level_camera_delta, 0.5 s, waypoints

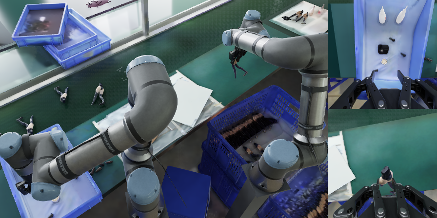R 430 962 1216, -7 100 6, 85 3 53, 42. L -471 955 420, 0 100 0, 76 0 65, 74. Camera 1096, 0 76 65, 100 0 0

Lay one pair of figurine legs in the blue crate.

R645486390487594523460 L500500500500500500499
